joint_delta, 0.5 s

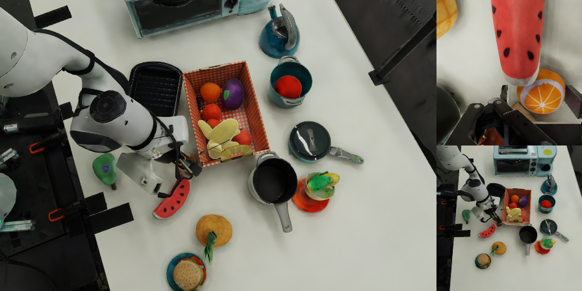R joints 23 25 -27 -144 31 186 -61, 518 -129 30, 31 -24 -92, -45 82 -36, 73. Camera 499 -375 963, 12 27 -95, 92 -39 0

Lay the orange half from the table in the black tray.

R473506530505497505508501
